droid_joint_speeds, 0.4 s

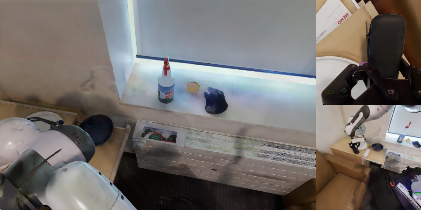R joints 20 55 10 -79 -5 135 17, 647 353 62, -1 10 -100, -18 98 10, 52. Camera 9 -3 988, 53 -30 -79, -49 -87 0

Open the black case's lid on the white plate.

[0.00, -0.02, 0.15, -0.07, -0.14, -0.02, -0.52, 0.86]
